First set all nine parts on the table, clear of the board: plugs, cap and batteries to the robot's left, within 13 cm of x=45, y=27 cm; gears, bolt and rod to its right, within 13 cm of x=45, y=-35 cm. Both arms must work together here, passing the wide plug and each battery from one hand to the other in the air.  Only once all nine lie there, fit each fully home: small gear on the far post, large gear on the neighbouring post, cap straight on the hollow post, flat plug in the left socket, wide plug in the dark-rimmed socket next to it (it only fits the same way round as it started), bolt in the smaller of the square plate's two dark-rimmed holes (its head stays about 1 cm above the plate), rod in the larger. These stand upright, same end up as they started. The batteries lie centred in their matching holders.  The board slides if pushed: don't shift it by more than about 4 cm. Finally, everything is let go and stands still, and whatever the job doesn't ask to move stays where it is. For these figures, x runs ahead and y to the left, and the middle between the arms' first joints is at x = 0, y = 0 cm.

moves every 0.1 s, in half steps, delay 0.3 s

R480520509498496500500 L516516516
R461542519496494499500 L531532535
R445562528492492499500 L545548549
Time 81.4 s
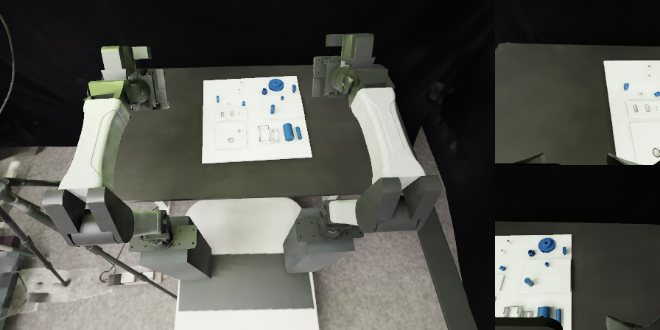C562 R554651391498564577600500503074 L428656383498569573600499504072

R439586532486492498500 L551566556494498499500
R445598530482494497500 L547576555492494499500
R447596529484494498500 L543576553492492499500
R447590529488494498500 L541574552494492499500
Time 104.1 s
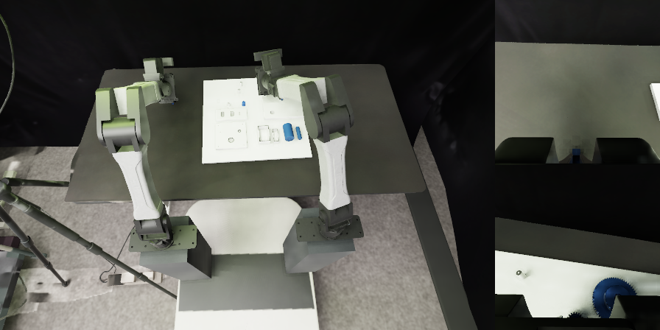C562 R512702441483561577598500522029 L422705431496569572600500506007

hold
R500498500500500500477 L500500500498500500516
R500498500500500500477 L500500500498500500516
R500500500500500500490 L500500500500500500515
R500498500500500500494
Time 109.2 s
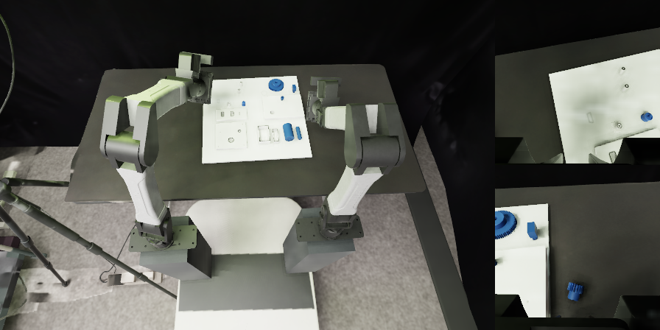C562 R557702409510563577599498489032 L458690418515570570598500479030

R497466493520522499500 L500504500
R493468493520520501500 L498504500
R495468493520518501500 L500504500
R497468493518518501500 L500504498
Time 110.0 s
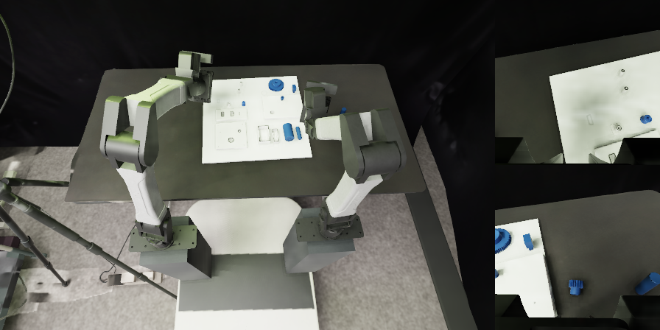C562 R554700406524554581596498473032 L458690418515569570598500479030

R502474502510504501500
R502474502510504501500
R500476502508504501500 L500504498
R500478502508504501500
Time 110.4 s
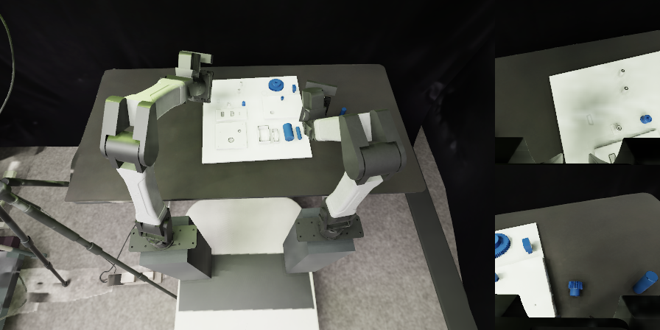C562 R554699406526552581596498471032 L458690418515569570598500479030

R498486502
R500496500
R500502498
hold
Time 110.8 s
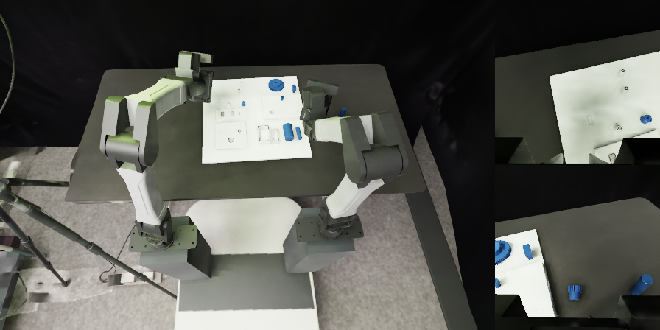C562 R555696407527549583595500469032 L458690418515569570598500479030

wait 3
R506510517
R511520536496498501500
R515528551494498501500
R516530559494498501500
R513518552
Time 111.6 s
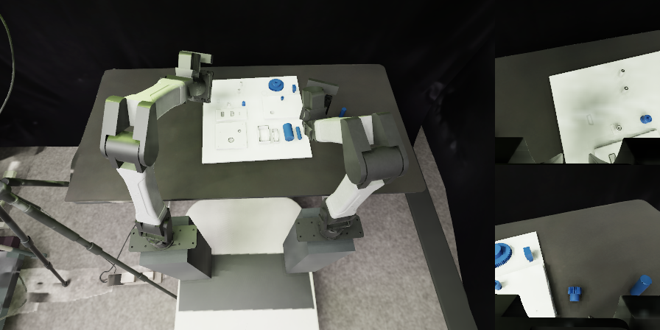C562 R555697408528550582595500468032 L458690418515570570598500479030

R508512546500494502500
R504512539500494502500
R505514537
R504516531
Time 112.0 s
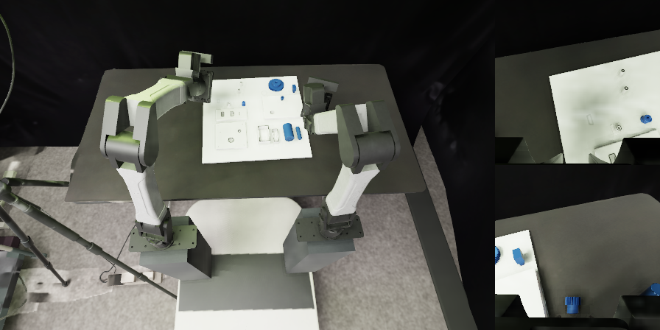C562 R557701414528552581595499468032 L458690418515570570598500479030

R504518527
R505514523
R505514523
R505514523
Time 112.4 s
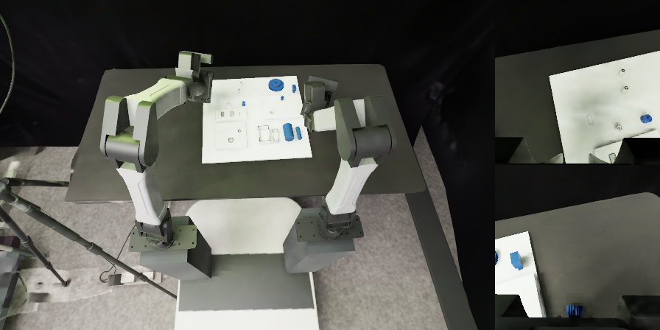C562 R557703416527553581595500468032 L458690418515570570598500479030

R503512523
R503508519
R503504519
R503502519
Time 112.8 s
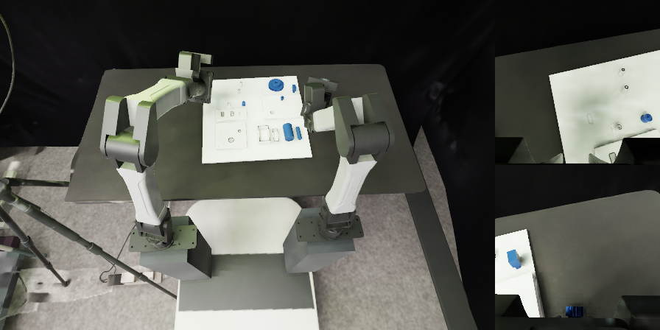C562 R558705416527553581595500468032 L458690418515570570598500479030

R504504517
R504504517
R502504512
R501502508
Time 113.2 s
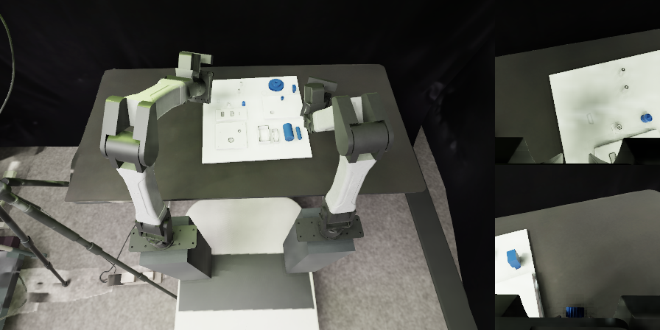C562 R558705417527552581595500469032 L458690418515570570598500479030

hold
hold
hold
hold
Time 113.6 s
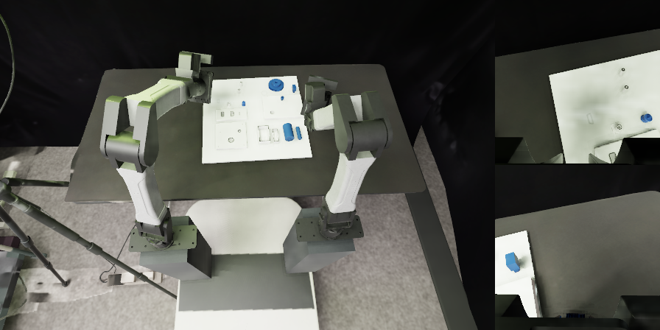C562 R558706419526552581595500470032 L458690418515570570598500479030

hold
R500502498498500500477
R500500498498500500477
R500500498498500500490
R500502498498500500492
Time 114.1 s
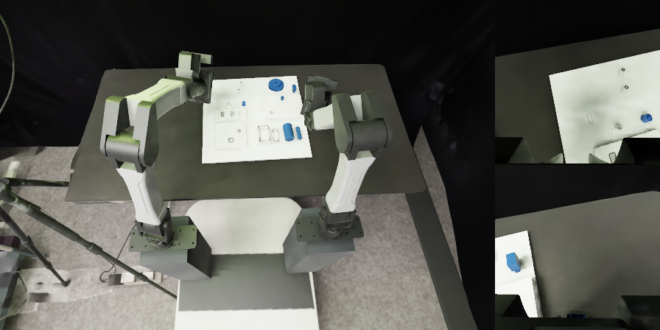C562 R558706419526552581595500470020 L458690418515570570598500479030

R501504496498500500492
R501504496498500500492
R501504496
R501504496
R501504496
R501504496
R501488496
R500470498
R500468498490486499490
R502466500484472500490
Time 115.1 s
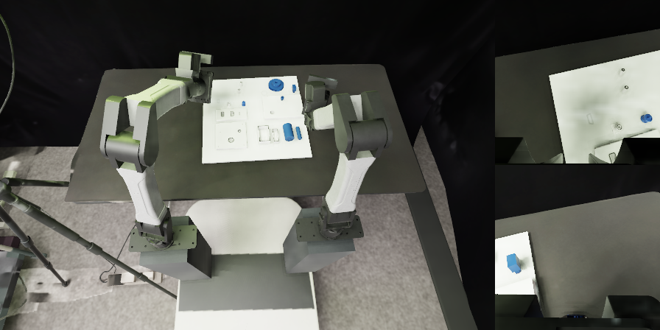C562 R558706419526553581595500470018 L458690418515570570598500479030

R502466500480462501490
R498468500476454501490
R489474494472450500490
R483480490470446500490
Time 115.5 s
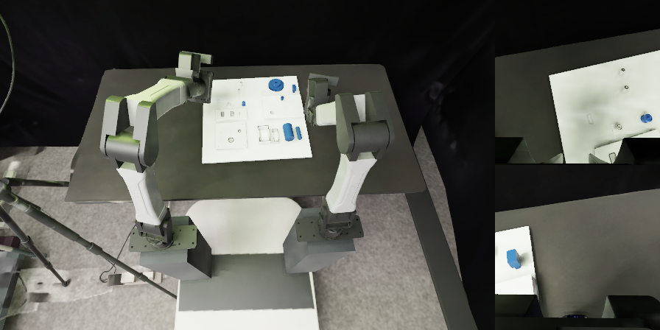C562 R560704419519559578597498478018 L458690418515570570598500479030

R484484486467446501490
R486492482465446501490
R487504478464446501490
R488516474460446500490
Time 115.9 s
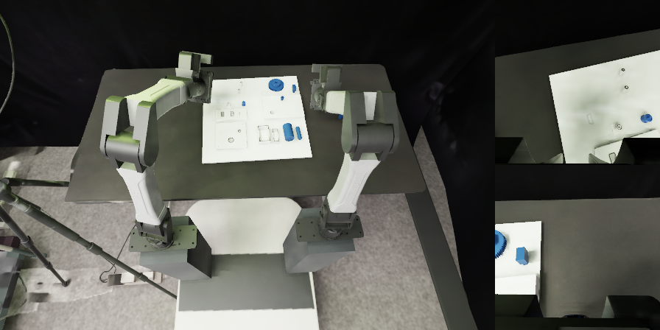C562 R560699421503569573600496500018 L458690418515570570598500479030

R486522468458446496490
R489520466461448490490
R491514466464448487490
R492510469466448485490
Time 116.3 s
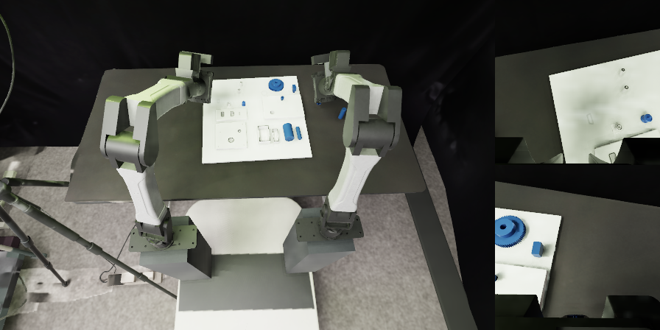C562 R561698422486580559596497527018 L458690418515570570598500479030

R496510473466448483490
R496510473468448483490
R496512471466448483490
R496512469466448483490
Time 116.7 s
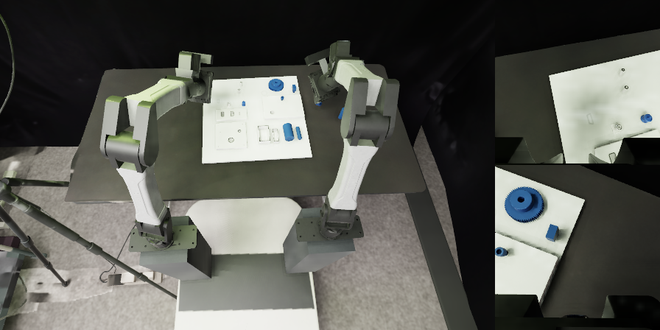C562 R561697421481587544588496547018 L458690418515570570598500479030

R494510471466448481490
R492508471466448481490
R496508471471448476490
R500508472474448472490
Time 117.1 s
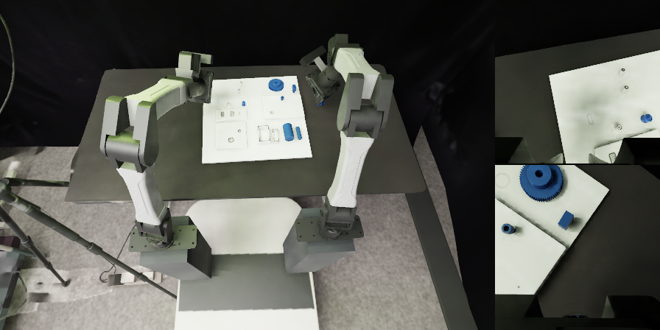C562 R562698421479594528575497566018 L458690418515570570598500479030

R504508472478448469490
R507506481481448467490
R510506487483450465490
R511506492485450465490
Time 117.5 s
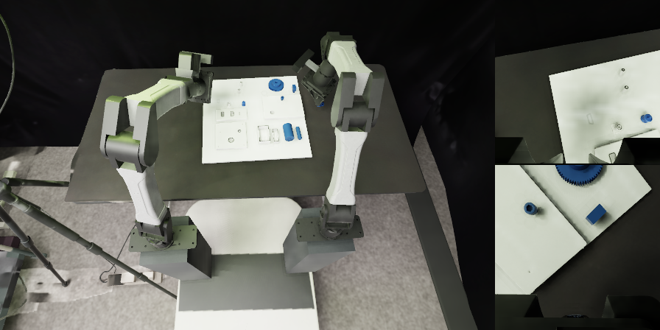C562 R562698419484598512556499583018 L458690418515570570598500479030

R513508494485450463490
R513508496487450464490
R512510500490452460490
R514512502492454458490
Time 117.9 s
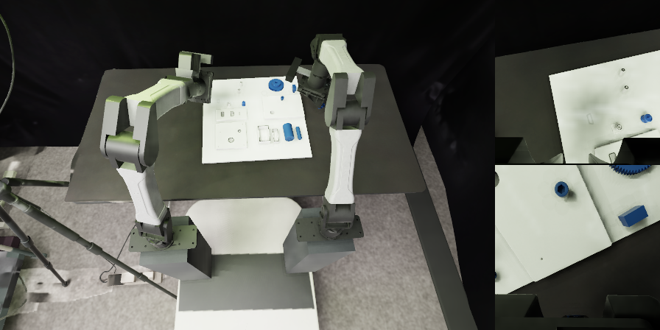C562 R562699417497600502535500594018 L458690418515570570598500479030

R514522500492460454490
R516526500494464457490
R513520506497472463490
R510518512502482474490
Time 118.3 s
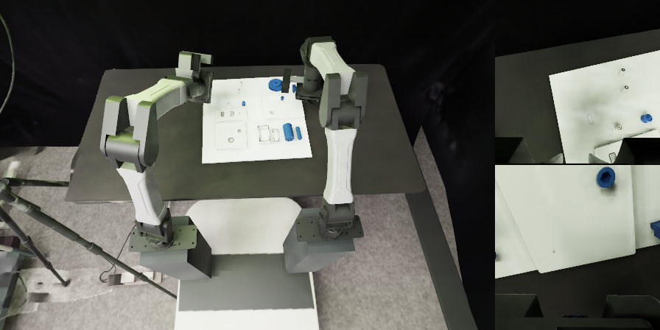C562 R563701416514599497513501599018 L458690418515570570598500479030

R508518513504490484490
R505524511504494488490
R501528506503496492490
R499524504501496494490
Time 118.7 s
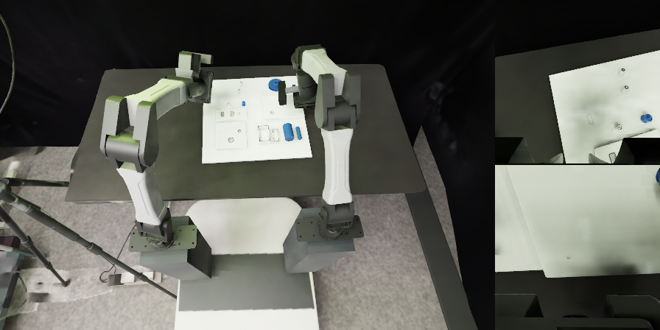C562 R565703416526597498503502600018 L458690418515570570598500479030

R498518502501496494490
R497514504501496494490
R498512502
R498512502
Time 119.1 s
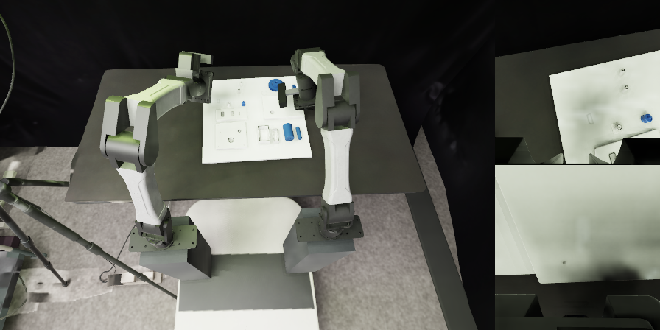C562 R565705417527596498502501600018 L458690418515570570598500479030

R498512500
R496510499
R496508501
R498504502
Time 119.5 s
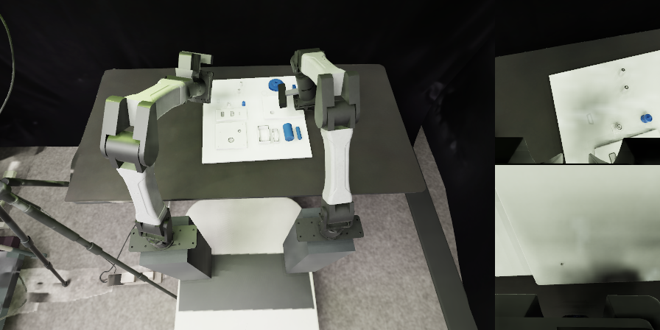C562 R566705417528596499501501600018 L458690418515570570598500479030

hold
hold
hold
hold
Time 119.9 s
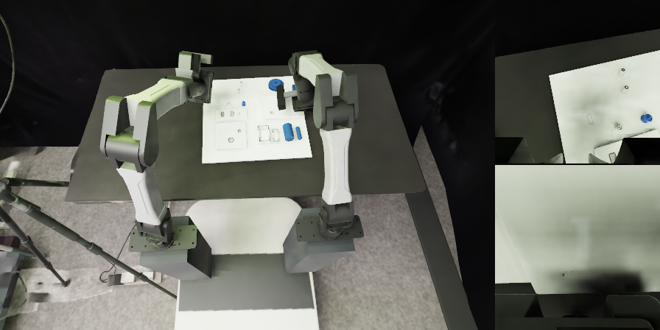C562 R565706417530595499500501600018 L458690418515570570598500479030

R500500500
R500504500
R500506500500502500490
R500510500
R500510498
R500508498
R500506498
R500506498
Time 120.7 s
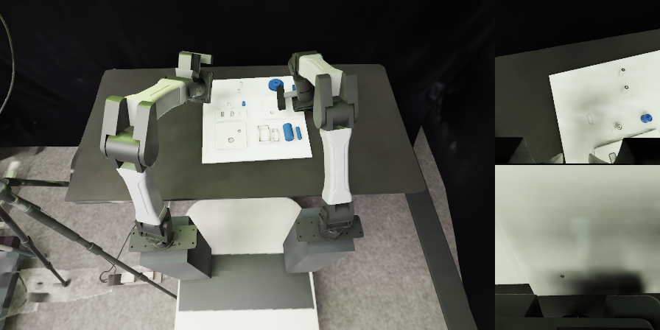C562 R565707417530595499500501600018 L458690418515570570598500479030

R500506498
R500506498
R500506498
R500506498
R500506498
R498506498
R498506498
R498506498
R498506498
R498504498500502502517
R498504498500500502517
R498504498500500502516
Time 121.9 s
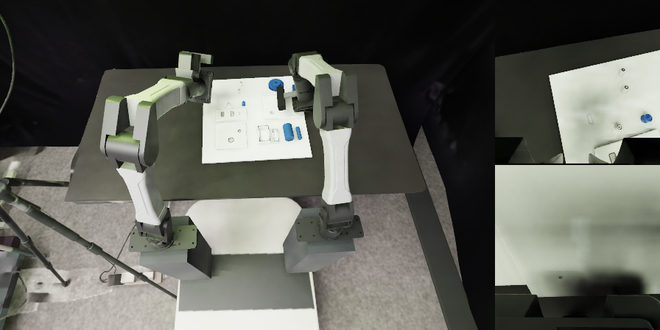C562 R565707417530595500500500600019 L458690418515570570598500479030

R498496500
R504472501500504502500
R508450499500506502500
R512428502502508500500
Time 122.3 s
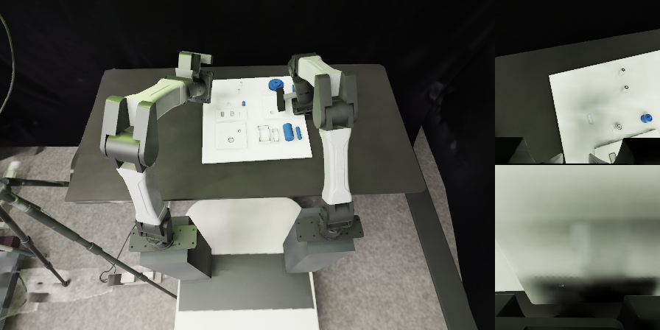C562 R565708417530595499500500600035 L458690418515570570598500479030

R520412505502510498500
R512414504506508503495
R500422502509506507495
R482446497514514514500
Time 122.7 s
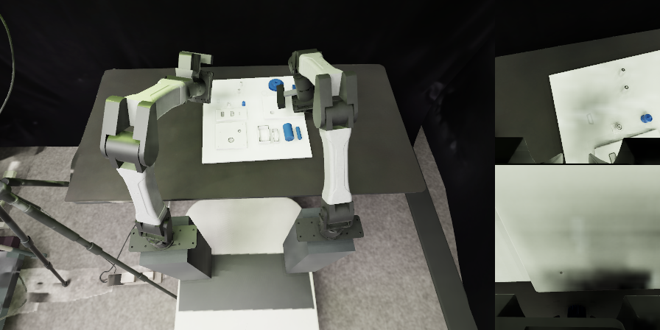C562 R565703418529596498503501600035 L458690418515570570598500479030

R472452500521526521500
R464450509531536525500
R460446514534540527500
R457444520538542528500
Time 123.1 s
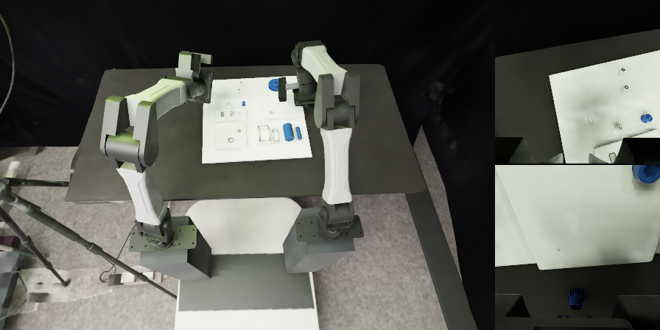C562 R564700417524597497509501600030 L458690418515570570598500479030

R454446522540544530500
R454450522540546530500
R454452522540546530500
R456450526540546530500
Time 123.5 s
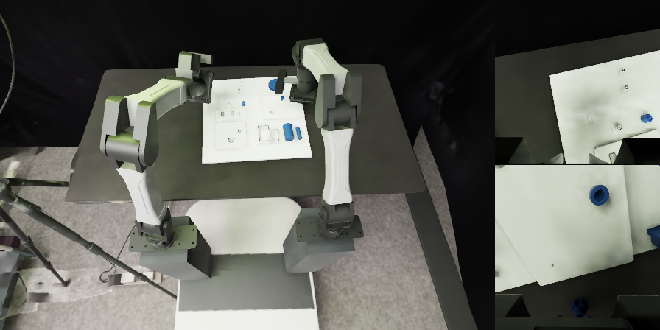C562 R558700417511599504532492594030 L458690418515570570598500479030

R456448528542546530500
R453446532542546530500
R451446533542544530500
R450444535544544531500
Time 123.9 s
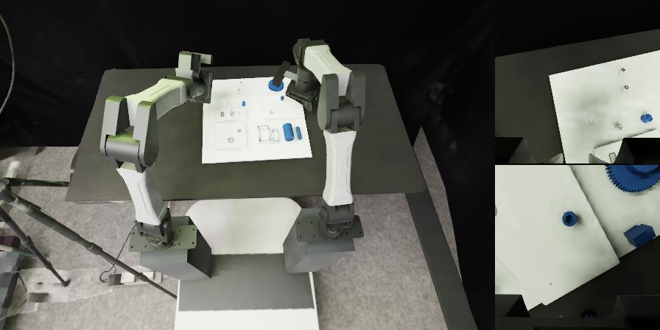C562 R553700417502599513551488585030 L458690418515570570598500479030

R448446535544544531500
R448444535544544531500
R448442539544546531500
R448440541544546531500
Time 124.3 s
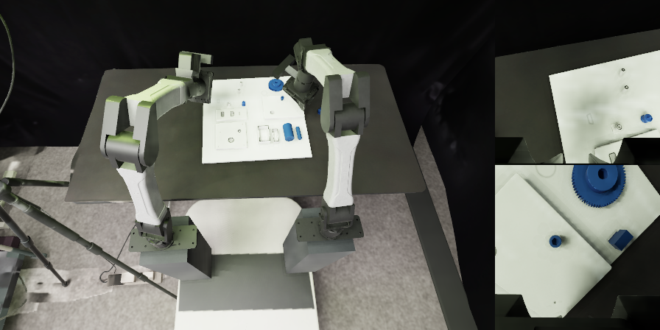C562 R548700417494597525570486570030 L458690418515570570598500479030

R450440541544546531500
R450438541544546531500
R452438540544546531500
R456436540546546531500
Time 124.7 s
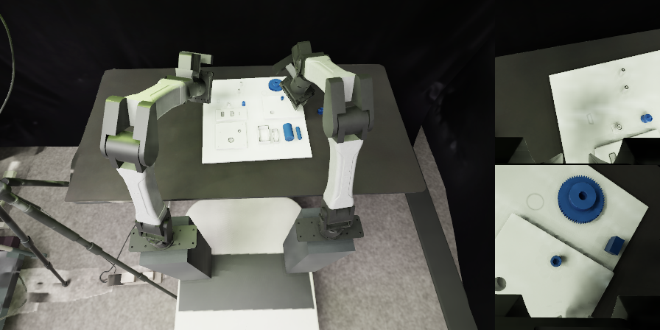C562 R541701418490592539585488551030 L458690418515570570598500479030

R460436541546546531500
R474434541539536522500
R482438542534526515500
R486442538529518510500
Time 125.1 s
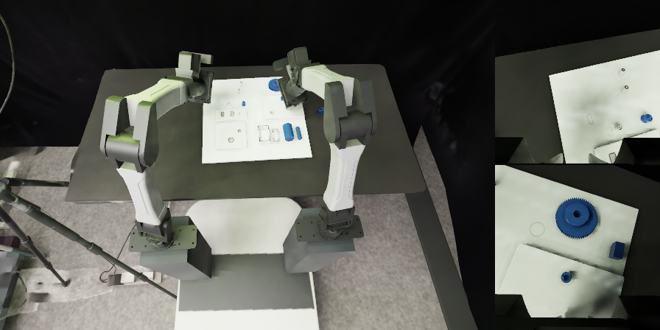C562 R534702418487585551595496531030 L458690418515570570598500479030

R488450531525514506500
R487456522522512503500
R487458520520510503500
R489460521520510503500
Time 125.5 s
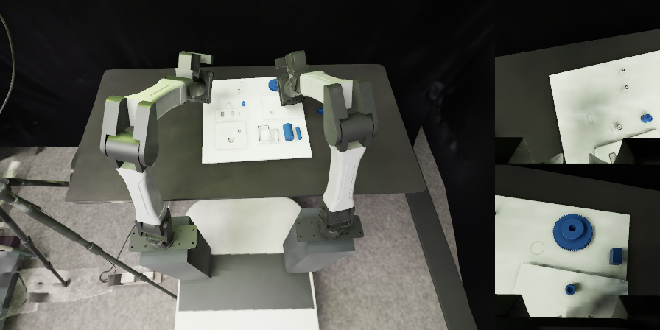C562 R532701421487580559598500521030 L458690418515570570598500479030

R495458520518508503500
R499458518516508500500
R499456518514506500500
R500456516514504498500
